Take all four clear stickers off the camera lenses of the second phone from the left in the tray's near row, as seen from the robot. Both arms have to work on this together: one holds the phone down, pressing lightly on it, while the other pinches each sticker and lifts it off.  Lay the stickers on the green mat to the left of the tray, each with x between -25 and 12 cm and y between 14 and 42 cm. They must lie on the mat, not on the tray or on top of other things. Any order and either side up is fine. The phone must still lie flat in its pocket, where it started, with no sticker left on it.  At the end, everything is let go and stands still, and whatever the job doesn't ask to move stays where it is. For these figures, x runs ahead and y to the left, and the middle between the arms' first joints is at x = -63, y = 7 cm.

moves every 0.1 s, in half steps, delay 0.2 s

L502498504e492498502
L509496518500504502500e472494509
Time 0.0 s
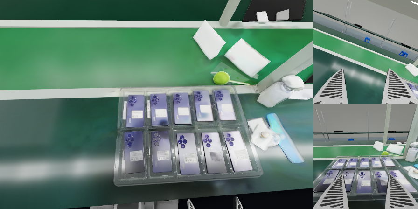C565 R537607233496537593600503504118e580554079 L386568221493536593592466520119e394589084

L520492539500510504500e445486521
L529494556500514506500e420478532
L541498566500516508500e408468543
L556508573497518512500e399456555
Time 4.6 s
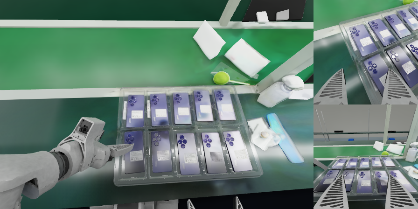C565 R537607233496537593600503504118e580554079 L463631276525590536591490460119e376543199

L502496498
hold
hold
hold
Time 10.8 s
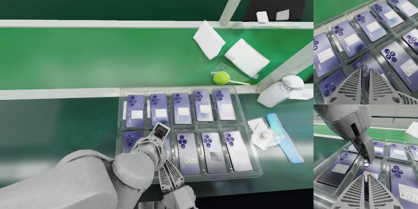C565 R506642259471554579594501534008e563600114 L503639275520592535586501449021e425513212

R500506498 L498504504
R500508498 L498504504
R500506498 L500502504
R500506498 L500502504
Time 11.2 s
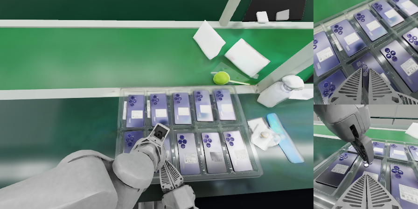C565 R506642259471553580594500534000e563599114 L502640275520592534586500449017e425514212

R500506498 L500502504
R500506498 L500502504
R500506498 L500502504
R500506496
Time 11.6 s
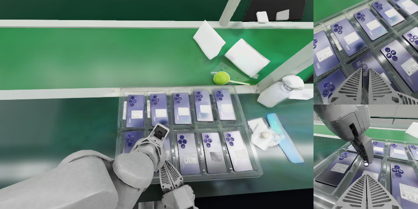C565 R506643259471553580594500534000e563599114 L502641275520592534586500449017e425514212

R500506496
R500506496 L502498504
R502506496 L502498504
R502506494
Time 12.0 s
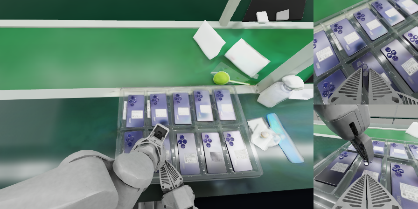C565 R506644259471553580594500534000e563599113 L502641275520592534586501449017e425514212

R502508494
R500500500 L500500500
hold
hold
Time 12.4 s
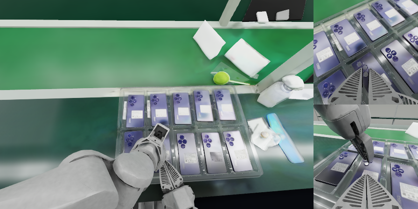C565 R506644259470552580594500534000e563599113 L502641275520592535586501449017e425514212

hold
R500502498
R502504496
R502504496
R500504498
R502504498
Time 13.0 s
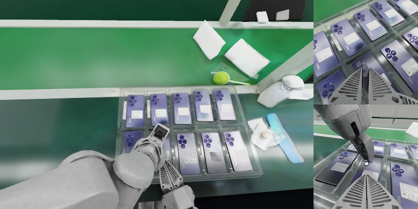C565 R506644259471553580594500535000e563599113 L502641275520592535586500449017e425514212

R502504498
hold
hold
hold
hold
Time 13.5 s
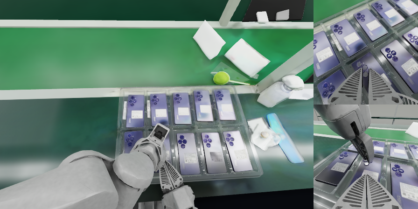C565 R506644259470553580594500534000e563599113 L502641275520592535586501449017e425514212

L500502502
L502502504
L504502504
L504504500
L504506498
L504506500
L504504500
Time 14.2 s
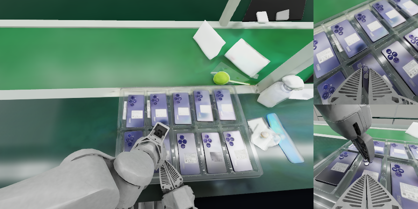C565 R506644259470553580594500534000e563599113 L502642276520591535586501450017e425515212

L502504498
L502506498
L502506498
L502504498
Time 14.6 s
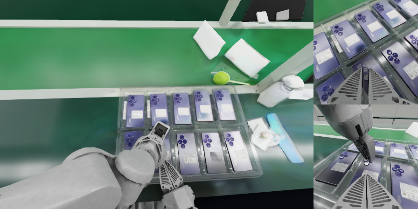C565 R506644259470553580594500534000e563599113 L503642277520591535586501450017e426515212

L502504496
L502504496
L502504496
L502502496
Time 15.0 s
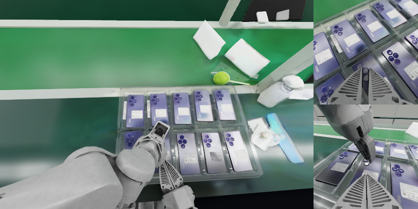C565 R506644259470553580594500534000e563599113 L503643277520591535586501450017e427516212

L500502496
L500502498
L500504498
hold
hold
L500500500
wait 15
L500498500
hold
hold
L500496500
L498494498
L498492494
L496494494
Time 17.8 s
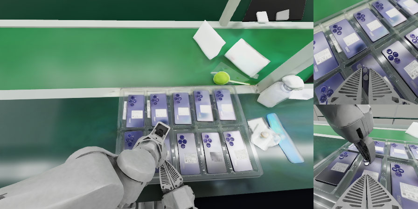C565 R506644259470553580594500534000e563599113 L503643277520592535586501449017e427516212

L498494498
L500494502
L502494502
L502494502
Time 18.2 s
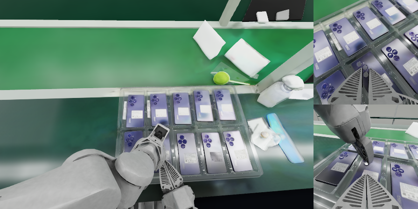C565 R506644259470553580594500534000e563599113 L502643275520592534586501448017e426515212

L502494500
L500496500
L500496500
L500496502
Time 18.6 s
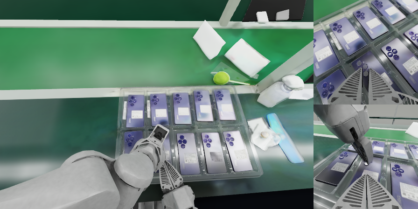C565 R506644259470553580594500534000e563599113 L502643274519592534586501448017e425515212

L502496504
L502496506
L502496506
L502496504
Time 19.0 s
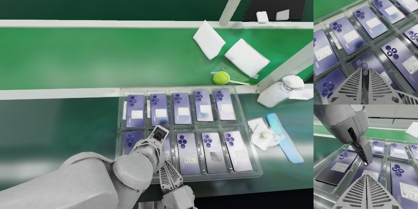C565 R506644259470553580594500534000e563599113 L502643274520592534586501448017e424515212

L502496504
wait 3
L502500502
L502502502
L502504498
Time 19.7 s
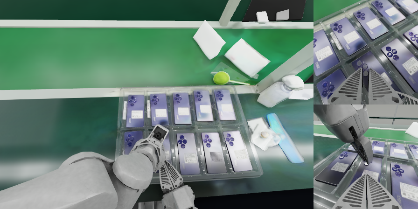C565 R506644259470553580594500534000e563599113 L502642275520592535586501449017e424515212

L502504496
L502506496
L502506496
L500506496
L500504498
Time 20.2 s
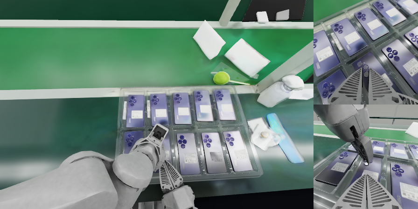C565 R506644259470553580594500534000e563599113 L502642275520592535586501449017e424515212

L500504500
L498504500
L498504502
hold
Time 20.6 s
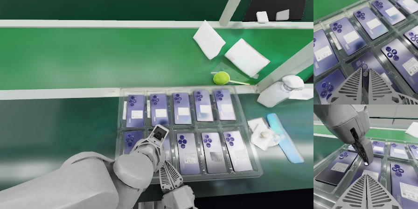C565 R506644259470553580594500534000e563599113 L502643274520592535586500449017e425515213

hold
L500502502
hold
hold
L500502500
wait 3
L500502500
hold
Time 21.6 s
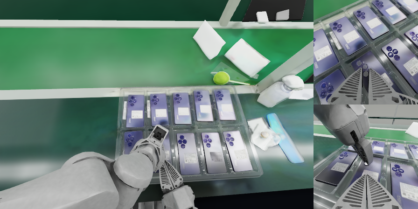C565 R506644259470553580594500534000e563599113 L502644275520592535586501449017e425516213

hold
L500502500
hold
hold
hold
L500502500
L500500500
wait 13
L500500500500500500493
L500500500500500500493
hold
hold
hold
